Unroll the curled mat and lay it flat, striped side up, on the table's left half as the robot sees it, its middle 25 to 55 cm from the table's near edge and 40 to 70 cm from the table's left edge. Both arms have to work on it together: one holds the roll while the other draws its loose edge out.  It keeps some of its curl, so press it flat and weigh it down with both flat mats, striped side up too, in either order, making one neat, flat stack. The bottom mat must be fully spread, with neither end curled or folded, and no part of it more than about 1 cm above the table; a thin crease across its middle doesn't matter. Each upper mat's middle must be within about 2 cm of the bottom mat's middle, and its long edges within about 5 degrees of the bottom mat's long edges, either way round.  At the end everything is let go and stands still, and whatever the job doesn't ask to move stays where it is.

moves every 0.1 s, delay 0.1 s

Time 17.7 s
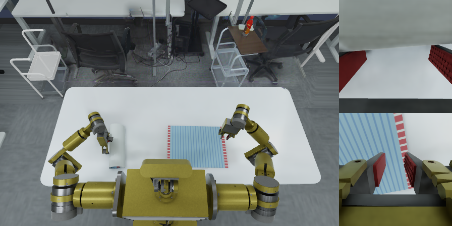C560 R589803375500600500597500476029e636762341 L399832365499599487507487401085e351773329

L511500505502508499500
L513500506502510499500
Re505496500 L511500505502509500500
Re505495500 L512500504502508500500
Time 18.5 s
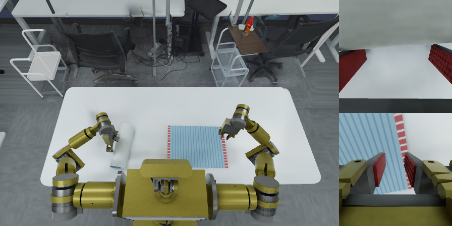C560 R589803375500600500597500476029e637760341 L409832369499600492481492402085e356771334

L513500502502510500500
L515500502501510499500
L513500502501508499500
L512500501501509499500
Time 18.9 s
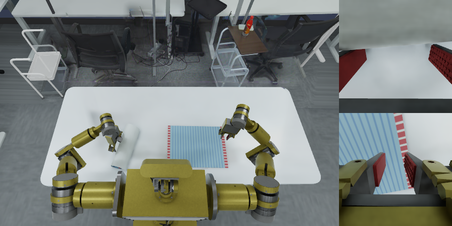C560 R589803375500600500597500476029e637760341 L415832370499600494468494405085e359771336

L513500500501510500500
Re505495500 L514500500501510500500e515507503
Re505495500 L513500500500509499500e515509501
L514500498500508499500
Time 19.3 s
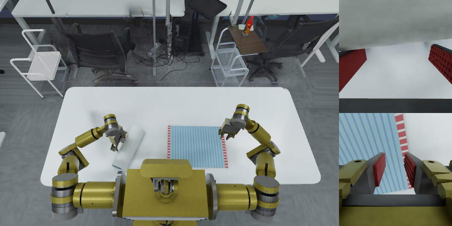C560 R589803375500600500597500476029e638759341 L420832370499600495455495411085e363772338

L514500498501509500500
L514500498501510500500
L512500498500509500500e515508500
L512500497500509500500e517511498
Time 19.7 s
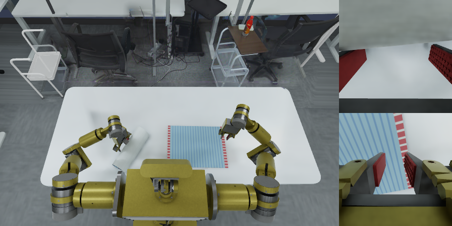C560 R589803375500600500597500476029e638759341 L425832370498600496443496418085e367774339

L515500496500509499500
L515500496500509499500
L512500496500509500500
Re505495500 L512500496500509500500e516509497
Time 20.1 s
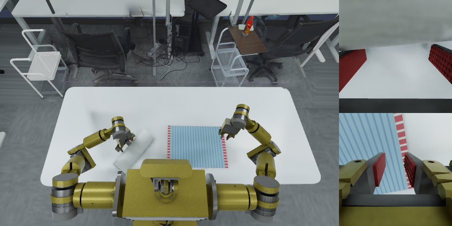C560 R589803375500600500597500476029e639759341 L431832368498600496433496426085e373776339

Re505495500 L513500495500509500500e519512496
L515500493499509499500
L512500494500509499500
L511500494500509500500e514508497
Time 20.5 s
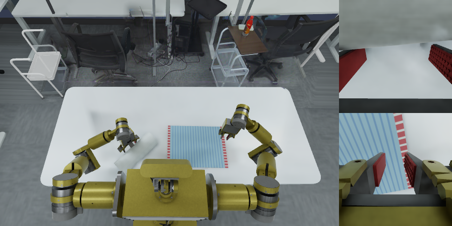C560 R590803375500600500597499476029e640758341 L436832365498600496423496436085e379779339

L511500493499510500500e519510495
L514500491499510500500
L511500493500508500500
L510500493500508500500
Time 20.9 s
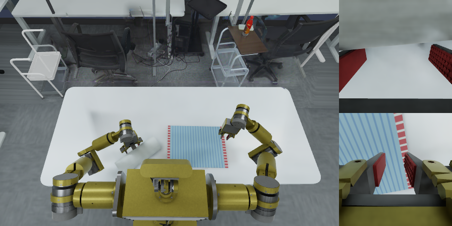C560 R589803375500600500597500476029e640758341 L441832362498600496415496447085e385781338

Re505495500 L510500491499509500500e517509494
Re505494500 L511500491499510500500e521511492
L512501491499509500500
L506495497500504500500
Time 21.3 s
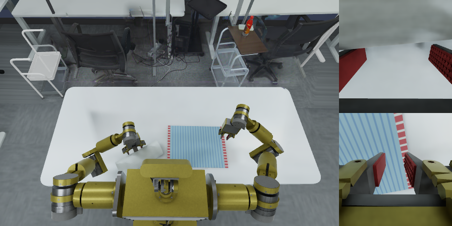C560 R590803375500600500597500476029e641757341 L445832359497600495409496459085e390783337

L500488502
L499486503e513503497
L499486503e514504496
L502492501
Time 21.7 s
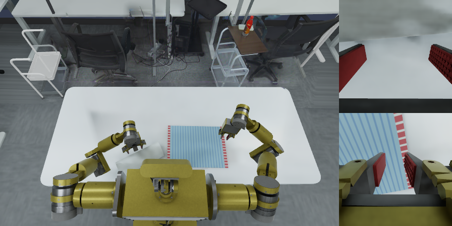C560 R589803375500600500597500476029e641756341 L444827360497600495409495459085e393783337

L500492502500501499500
Re505494500 L499489503
Re505494500 L499486504501500499500
L499486504
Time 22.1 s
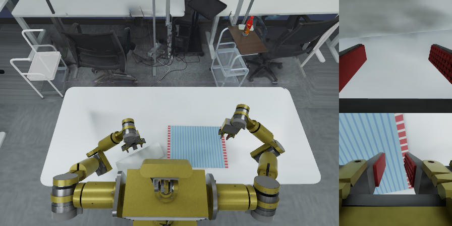C560 R589803375500600500597500476029e642755341 L444823361498600496408496460085e395782338

L500492502
L499492504501498499500
L497489506501496499500
L497488507501496499500
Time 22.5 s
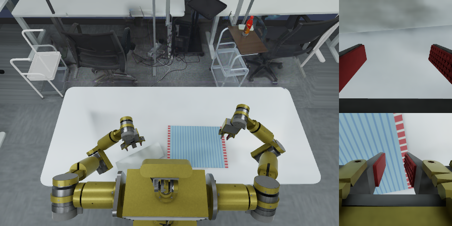C560 R589803375500600500597500476029e642755341 L443818363499600497409498458085e396780340

L497488507501496499500
Re505494500 L497488506501495499500
Re505493500 L497488506501495499500e492489509
L499492504e489489509
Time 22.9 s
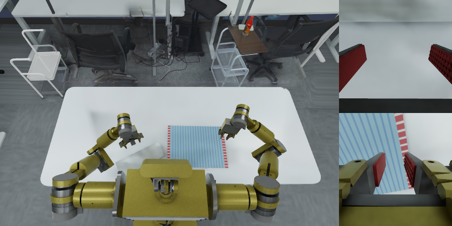C560 R589803375500600500597500476029e643754341 L443813365501600498413500452085e396778342

L496492506501498500500
L497489506501496499500
L497488507501495499500
L497488507501496499500e491488508
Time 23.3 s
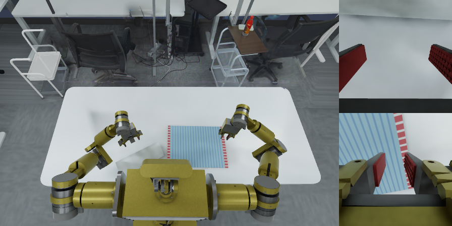C560 R590803375500600500597500476029e643753341 L441809368502600500415501447085e393774345

L497487507501496499500e488487509
Re505493500 L495487508502495499500
Re505493500 L497492505501497499500
L498492504501497499500
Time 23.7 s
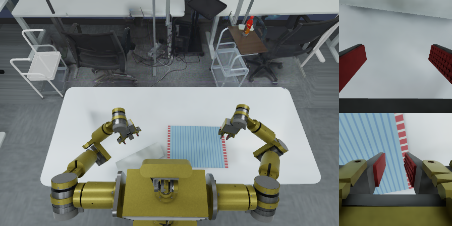C560 R589803375500600500597500476029e644752341 L441805370504600501418504442085e391770348

L497489506501496499500e490488507
L497488507501496499500e488485509
L495488507501496500500
L497489506501496499500
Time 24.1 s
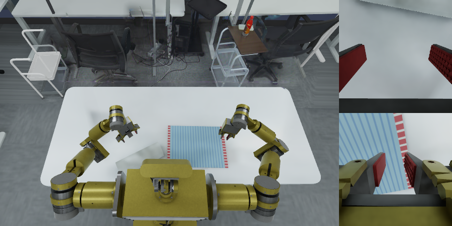C560 R590803375500600500597500476029e645751341 L439800373504600503422505438085e389766350

Re505493500 L498490506501496499500
Re505492500 L498492505501497499500e490488506
L498492505501497499500e487487506
L495492505
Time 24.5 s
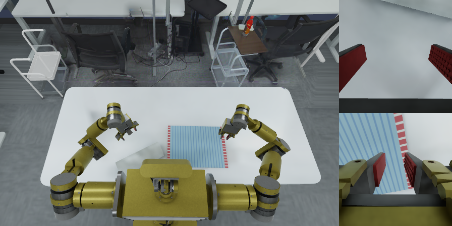C560 R590803375500600500597499476029e646750341 L438796375506600504426507434085e387763351

L497493504500498500500
L499494503500497500500
L499495503
L499496503501499499500e490491503
